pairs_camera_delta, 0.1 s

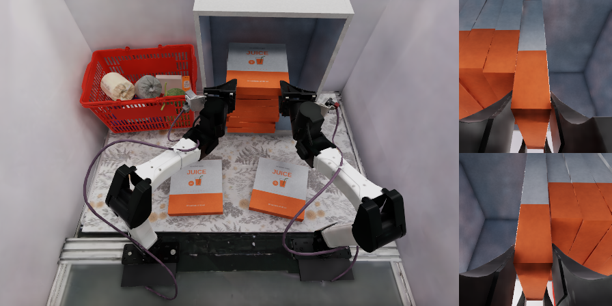R 179 -215 837, 0 -86 51, 0 51 86, 35. L 9 -222 843, 8 -86 51, 0 -51 -86, 35. Camera 962, 0 -52 -86

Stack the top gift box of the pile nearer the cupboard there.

R: position x=-3 y=+1 z=+0 rotation rx=+0.0 ry=-0.5 rz=-0.6 grip=-35 | L: position x=+1 y=+2 z=-1 rotation rx=-0.1 ry=+0.1 rz=+0.1 grip=-35
